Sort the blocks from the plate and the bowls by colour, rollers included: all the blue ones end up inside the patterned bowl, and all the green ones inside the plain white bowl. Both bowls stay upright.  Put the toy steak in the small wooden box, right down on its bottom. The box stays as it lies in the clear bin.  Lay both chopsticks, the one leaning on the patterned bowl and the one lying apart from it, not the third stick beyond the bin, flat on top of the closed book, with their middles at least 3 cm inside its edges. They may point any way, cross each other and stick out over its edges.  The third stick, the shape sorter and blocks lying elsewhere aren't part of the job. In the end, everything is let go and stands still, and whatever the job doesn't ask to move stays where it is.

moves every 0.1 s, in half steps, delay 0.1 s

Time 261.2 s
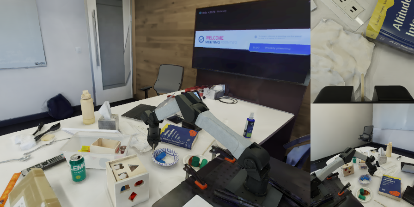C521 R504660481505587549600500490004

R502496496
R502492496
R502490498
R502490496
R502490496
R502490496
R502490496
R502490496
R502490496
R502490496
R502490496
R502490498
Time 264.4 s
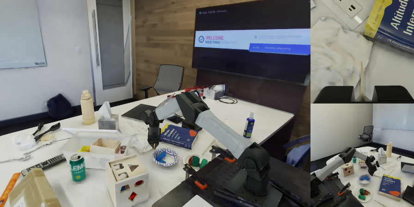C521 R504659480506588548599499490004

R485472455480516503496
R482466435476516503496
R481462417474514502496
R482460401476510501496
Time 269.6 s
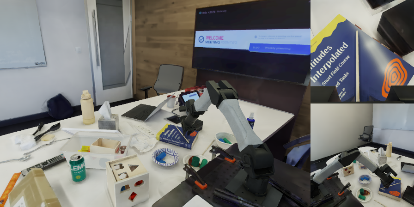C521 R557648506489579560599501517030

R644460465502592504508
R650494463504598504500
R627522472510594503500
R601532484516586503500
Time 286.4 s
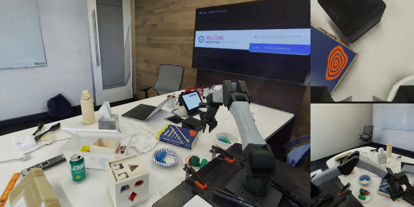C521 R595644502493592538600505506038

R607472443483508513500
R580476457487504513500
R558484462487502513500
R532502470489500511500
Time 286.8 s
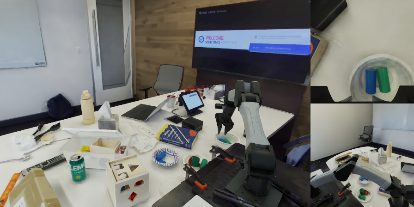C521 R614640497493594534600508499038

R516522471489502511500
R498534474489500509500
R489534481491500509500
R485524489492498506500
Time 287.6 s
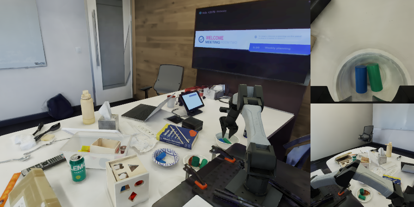C521 R617646494491595530599511497038

R492498496
R490498495
R490498495
R492498493
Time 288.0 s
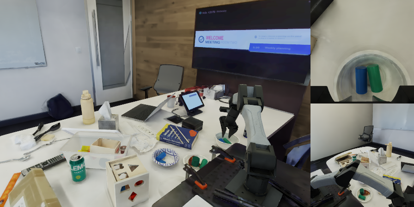C521 R617646495490595530599511497038

R494498492
R496498494
hold
hold
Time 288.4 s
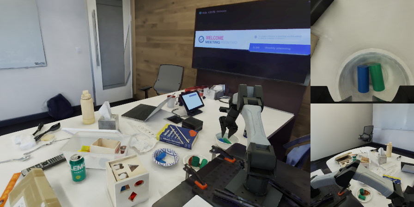C521 R616646494488595529599513497038

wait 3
R498506500500498498500
R494512500500496498500
R492528504
R491542509
R489556515
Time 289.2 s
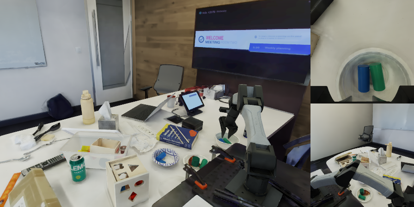C521 R615647494488595529599513498038

R489562521
R494552526
R496540528506500498500
R500526528508500498500
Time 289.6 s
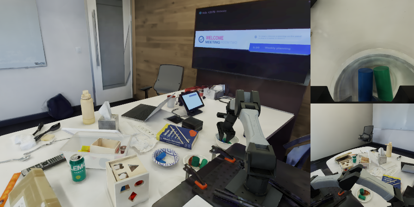C521 R614656494487596526599514499038

R497522524508500498500
R497516520506500498500
R497510518506500498500
R499506518506500498500
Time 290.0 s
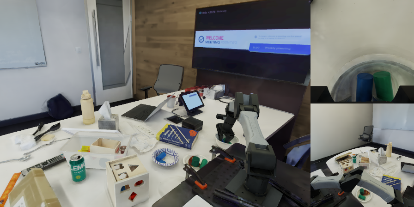C521 R614659495487596527599513500038

R499504514
R499504514
R499504514
R499504512504502498462
R498504508502502498462
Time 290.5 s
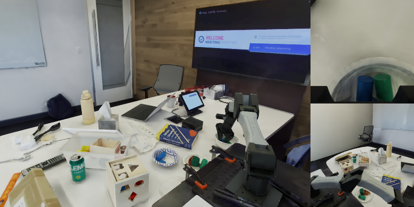C521 R613659497488595528599513500033

R500504504502502498473
R502502502500502500474
R502504500500502500474
R502494500
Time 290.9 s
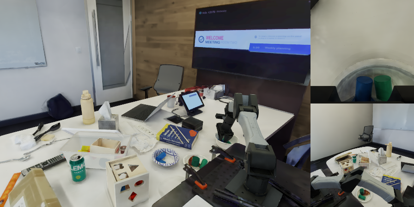C521 R613659498488595529599513500027

R502488498
R500488498
R500488498
R500488498
R502488498
R500488498
R500488498
R500488498
R502488498
R500488498
R500488498
R500488498
R500490498
R500490500
R500490502
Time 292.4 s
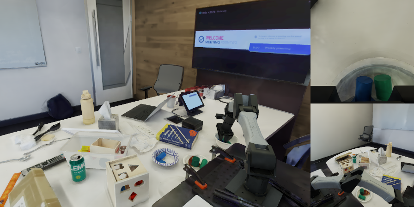C521 R613659497488595528599513499027

R502490502
R502490504
R502492504
R502496502
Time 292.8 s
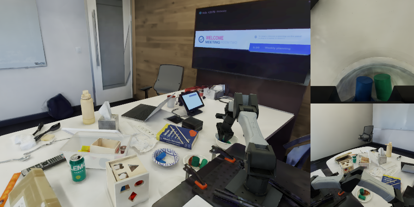C521 R613658497488595528599513499027

hold
hold
hold
hold
hold
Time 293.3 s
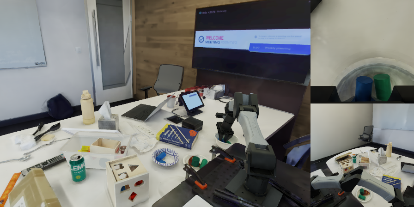C521 R613658497488595528599513499027

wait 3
R500490502
R500478504
R498454500
R498434498500504498490
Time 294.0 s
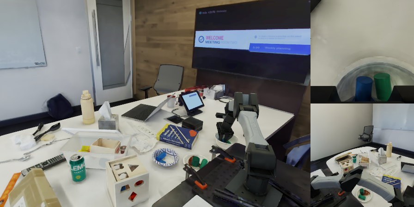C521 R613657497488595528599513499027

R491404487498510498490
R487386479496516498490
R466394464492516498490
R447408457490514499490
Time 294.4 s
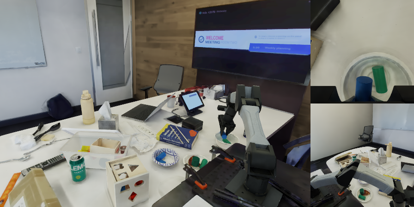C521 R613642496491595530599511495027

R406444440488514497490
R375472425486514497490
R355498421486516495490
R350508437494518492490
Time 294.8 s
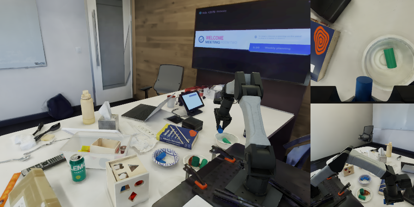C521 R598630485494597525599509490027

R355516453502518492490
R361520458507516492490
R363524462509514491490
R363528462511514491490
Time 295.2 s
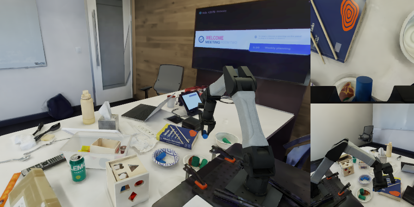C521 R573632473498598520599505488027

R361532462513516491490
R361536460514518493490
R368542464514508495490
R374546468512500497490
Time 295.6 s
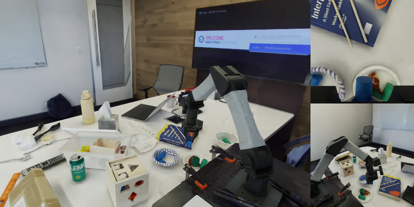C521 R549637462503597523599500487027

R390562477512498499490
R404582478508500498490
R433598478
R455600479500504494490
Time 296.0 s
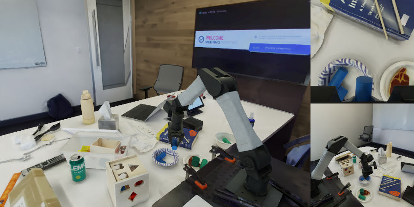C521 R529642458501596529600501492027

R473584492500506496490
R484570505
R493560510
R494556508
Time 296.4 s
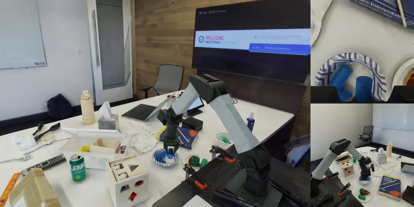C521 R525652455503596528600500491027

R494550506
R496546504
R496540504
R498534502
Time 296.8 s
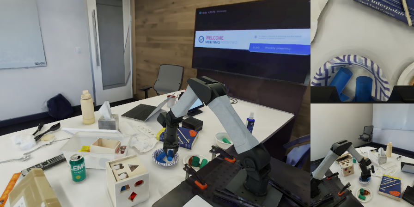C521 R525655455503596529600500491027

R498532502500500498514
R498530500500500498512
R500530500498500498511
R502532496
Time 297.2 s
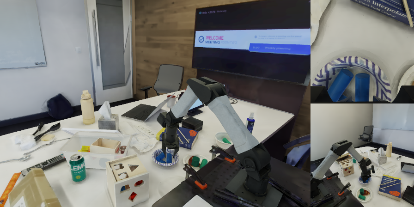C521 R525656456502595531600501491037

R502528496
R500516498
R496504502
R494496506
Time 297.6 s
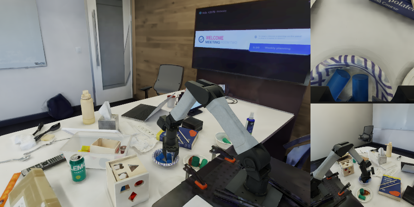C521 R525660455504596528600499491036

R496496504
hold
hold
hold
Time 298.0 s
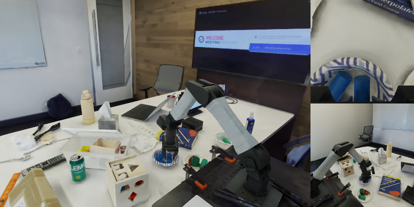C521 R525659456503596529600500491036

R500490498
R500478498
R506458498
R510436495498496498500
R535414490494476496500
R561400484490456493500
R604408466483432491526
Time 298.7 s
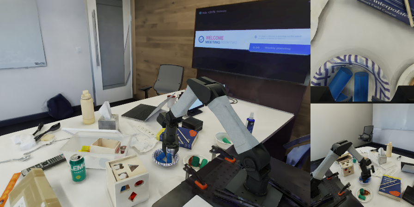C521 R526653455503596529600498496036

R641424451477418489526
R653452441475414489514
R641470441478412493500
R605482449482416499500
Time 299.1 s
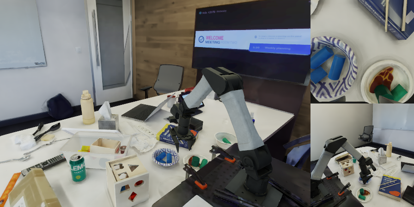C521 R545642451499598522596495528063

R580484457486418505500
R550494473492436506500
R535504482496454506500
R517510491498472506500
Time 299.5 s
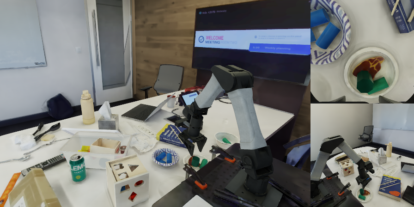C521 R558642445494599513582498558063

R506514498500482506500
R502514502502490506500
R504518498500494504500
R506518492
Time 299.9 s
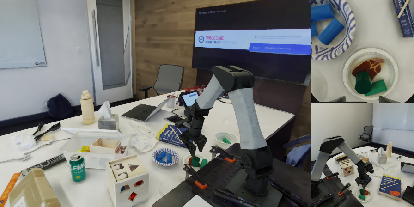C521 R558643446491599514576498564063

R507516488494496502500
R509512485494496502500
R507510486
R507508488
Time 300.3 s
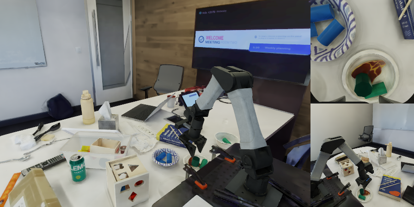C521 R558644446491599514576498565063

R509508487
R509508487
R507506490
R502504494
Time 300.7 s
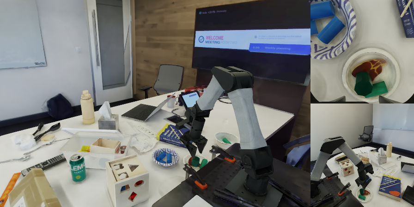C521 R559645445490599512575500566063

hold
hold
hold
R502506502502524500500
R502512504502546500500
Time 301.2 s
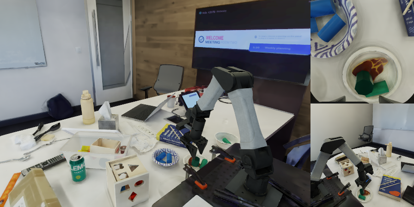C521 R559646445489599512575500566063

R502528506500544498500
R503540510500532498500
R501542512502520498500
R497536520506512500500
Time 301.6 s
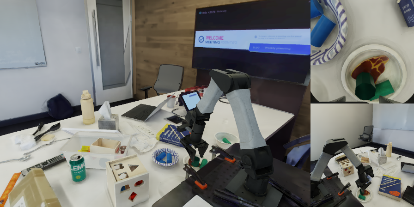C521 R559651443491599511584502554063

R496522526508510500500
R496518528508508500500
R497508524508506500500
R497500524508506500500
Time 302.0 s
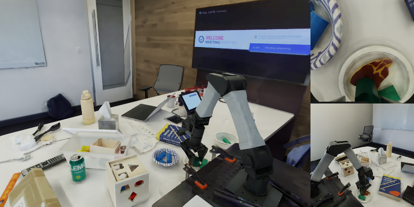C521 R559656444491599511586502552063

R499496520506506498500
R499496518506506498500
R501496516504506498460
R499494516504504498460
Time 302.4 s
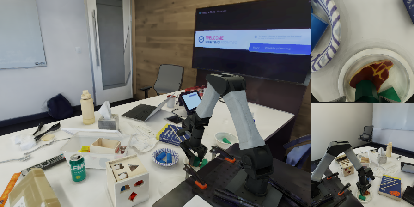C521 R559657444491599512586502551055

R499494516504504500460
R499496510504502500465
R500498504502502500465
R502498500500502500466
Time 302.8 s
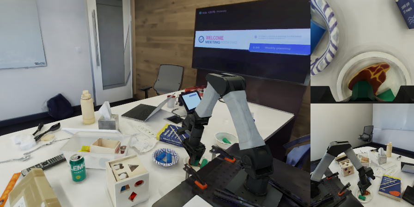C521 R558656446492599514587500550035

R500492500
R500484500
R500486500
R500486500
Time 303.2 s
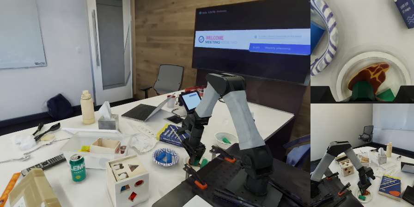C521 R559656446492599514587500549035

R500486500
R500486500
R500486500
R500486500
R500486502
R500486504
R498488506
R498492506
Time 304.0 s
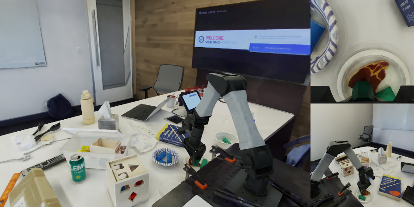C521 R559655446492599513587500549035

hold
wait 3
R500492500
R500480500
R508464507502502500490
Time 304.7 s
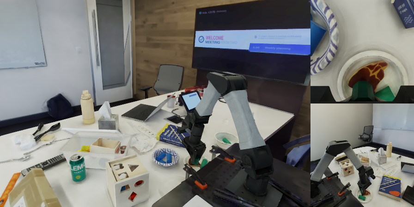C521 R559654446492599513587500549035

R515450519502506500490
R541440546504518502490
R564438566506528502490
R587436583506536504490
